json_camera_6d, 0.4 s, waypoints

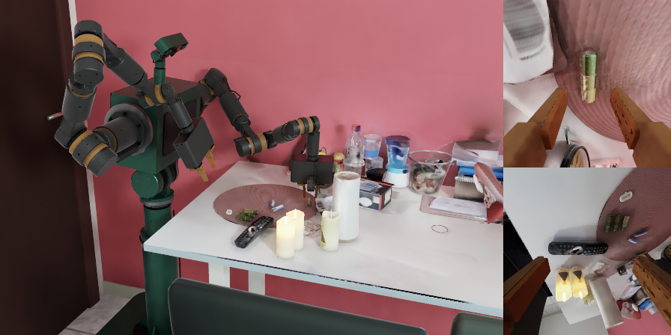R -129 10 1731, 37 80 47, 29 -58 76, 60. L 204 93 1999, 1 85 53, -100 -4 9, 32. Camera 814, 0 -94 -34
{"right": {"position": [-0.129, 0.010, 1.731], "rotation": [-0.884, 0.139, 0.447, 0.292, -0.581, 0.759], "gripper": 0.060}, "left": {"position": [0.204, 0.093, 1.999], "rotation": [-0.096, 0.530, -0.843, -0.995, -0.042, 0.087], "gripper": 0.032}}

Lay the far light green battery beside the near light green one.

{"right": {"position": [-0.128, 0.010, 1.733], "rotation": [-0.885, 0.136, 0.446, 0.292, -0.584, 0.758], "gripper": 0.060}, "left": {"position": [0.205, 0.114, 2.008], "rotation": [-0.088, 0.531, -0.843, -0.996, -0.040, 0.079], "gripper": 0.032}}
